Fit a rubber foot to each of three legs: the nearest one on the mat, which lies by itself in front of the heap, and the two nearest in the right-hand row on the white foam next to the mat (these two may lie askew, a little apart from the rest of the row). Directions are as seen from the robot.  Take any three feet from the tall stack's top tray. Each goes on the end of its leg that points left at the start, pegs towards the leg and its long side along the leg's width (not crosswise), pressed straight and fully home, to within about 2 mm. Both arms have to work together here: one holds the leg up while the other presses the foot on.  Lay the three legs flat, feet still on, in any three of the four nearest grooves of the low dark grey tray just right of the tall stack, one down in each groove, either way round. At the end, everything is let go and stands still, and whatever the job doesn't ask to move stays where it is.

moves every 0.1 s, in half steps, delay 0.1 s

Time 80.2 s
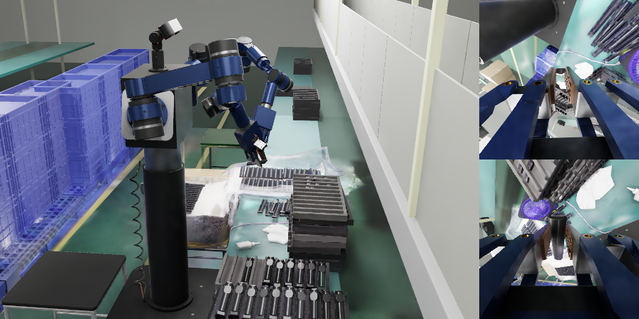C520 R520661693538582543447557437020 L512668728475581447589540520013

R536402589485458439490
R516440555490476463490
R502478520497490488490
R500496504
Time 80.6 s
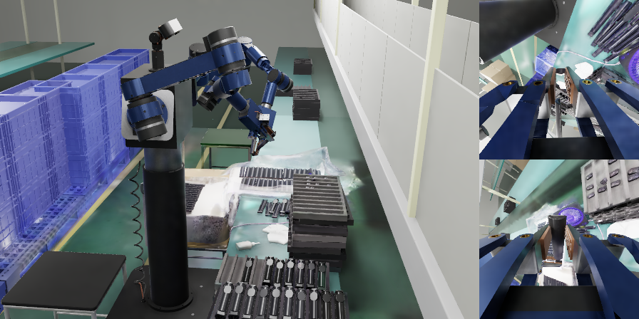C520 R528644707554569547489562423020 L512668728475581447589540520013

hold
hold
hold
L504492496
L509484491
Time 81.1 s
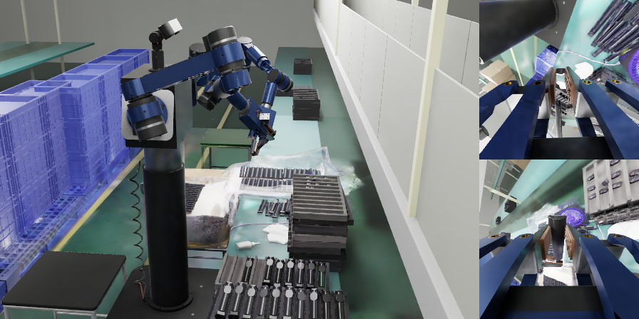C520 R528644708555569548489562423020 L512668728475581447589540520012

L507482491
L507484493
L504492496
hold
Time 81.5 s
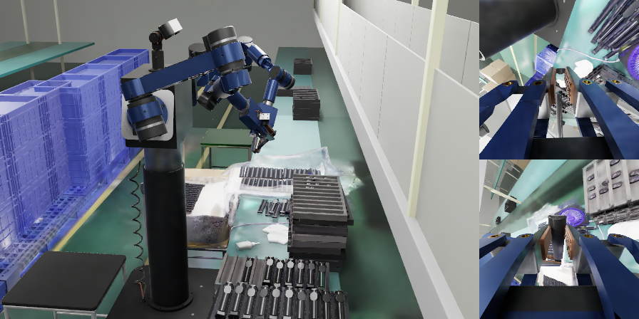C520 R528644708555569548489562422020 L513665727475581447589541520012

hold
hold
L503494494
L507490489
L509488489
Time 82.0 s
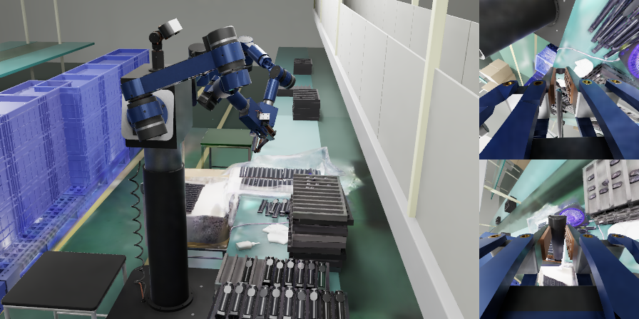C520 R528644708555569548489562423020 L514664726475581447589541520012

L509488489
L507488489
L505490491
L505492493
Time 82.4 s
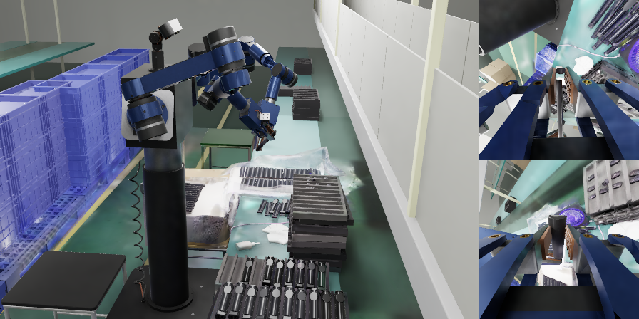C520 R528643708555569548489562423020 L515662724475581447589541520012

L505494493
L503494494
L503494494
L503494494
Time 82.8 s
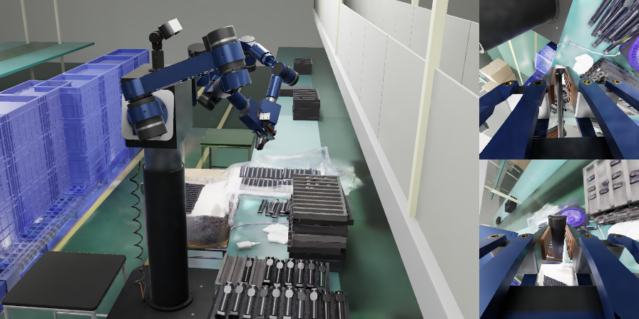C520 R528643708555569548489562423020 L516660722475581447589541520012

L505494493
L504496496
hold
hold
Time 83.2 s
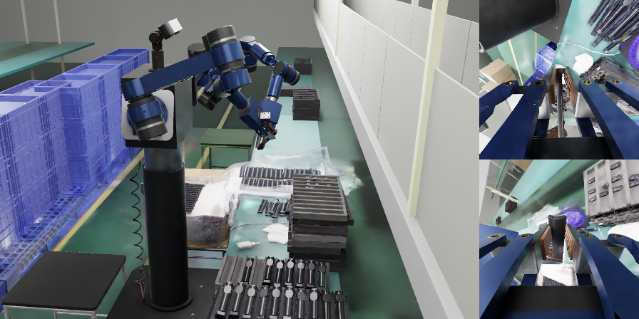C520 R529643707555568548491562422020 L517660722475581447589540520012

hold
L502496498
L502496498
L502498498
hold
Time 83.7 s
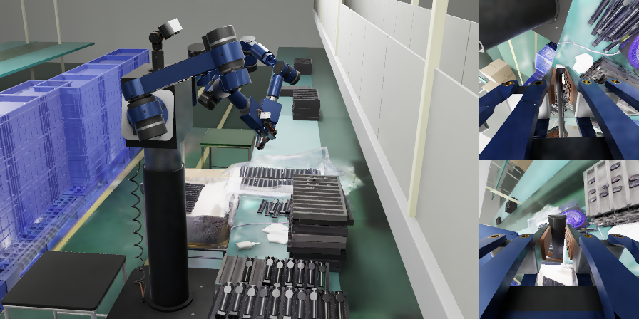C520 R529642707556568548490562422020 L517659721475581448589541520012

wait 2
L500498500500500500524
L500500500500500500524
L502498502500500500517
L505496506
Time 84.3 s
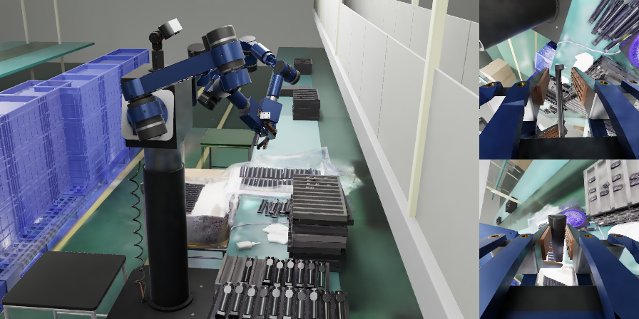C520 R529643708555568548490562422020 L517659721475581447589541520033

L507484513
L510470519
L513460525
L515456529
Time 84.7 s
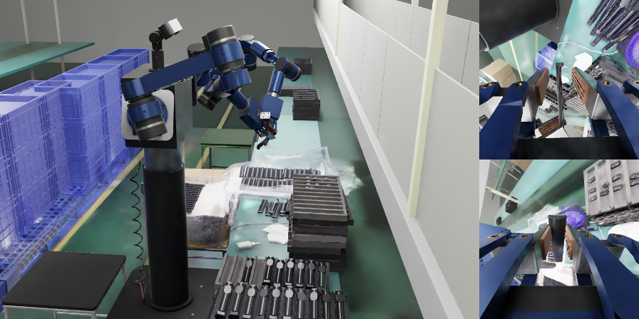C520 R529643708555568548490562422020 L518654724474581447589541520035

L512474515
L504494504
hold
hold
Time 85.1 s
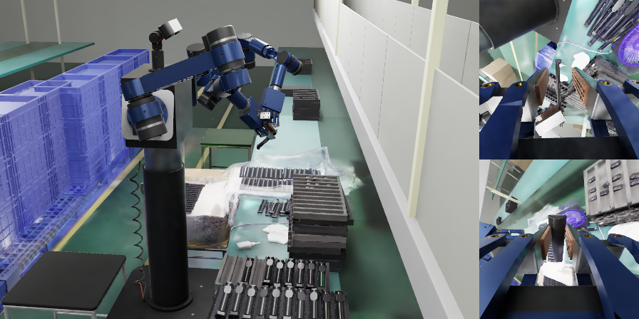C520 R529643708555568548490562422020 L520650727475581447589541520035

R501506492498502502490
R511522473497506508490
R521544448496510517490
R526566419497516526490
R525584395496520535490
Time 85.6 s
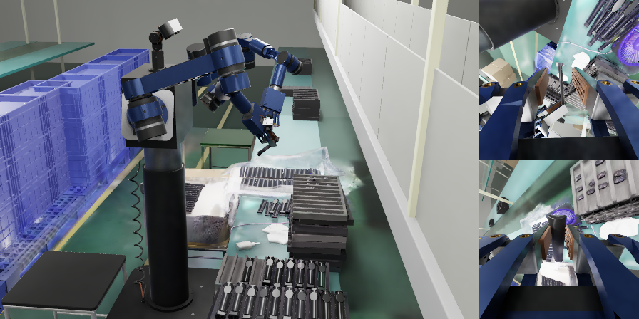C520 R531650699551575543480559422020 L520650727475581447589541520035

R517598376496524541490
R503608361499528546490
R490612348501530548490
R469612342506532552490
